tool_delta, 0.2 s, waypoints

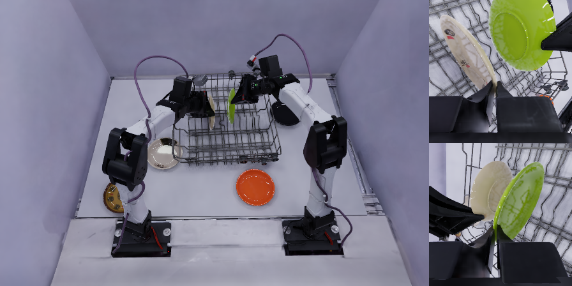R 81 766 638, -68 63 38, 72 64 25, 5. L -9 807 609, 64 57 51, 77 -50 -39, 5. Camera 953, 0 87 50, 100 0 0

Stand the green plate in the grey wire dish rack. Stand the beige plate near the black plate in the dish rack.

R488524521498494504495 L495495504500499499495
